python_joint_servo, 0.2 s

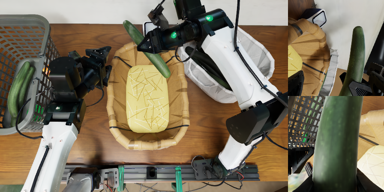R joints 18 114 115 -58 -45 11, 411 20 292, 14 79 -60, 44 -59 -68, 34. L joints -6 70 51 -3 25 -84, 381 139 288, 79 -51 -34, 32 -14 94, 74. Camera 67 56 789, 33 -4 -94, -9 -100 2
right.servo_j([0.317, 1.986, 2.000, -1.009, -0.793, 0.196])
right.gripper.move(0.034)
left.servo_j([-0.108, 1.229, 0.890, -0.046, 0.445, -1.470])
left.gripper.move(0.074)

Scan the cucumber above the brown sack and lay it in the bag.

right.servo_j([0.310, 2.133, 2.251, -1.094, -0.557, -0.100])
right.gripper.move(0.000)
left.servo_j([0.132, 1.244, 1.138, -0.542, 0.661, -0.909])
left.gripper.move(0.068)
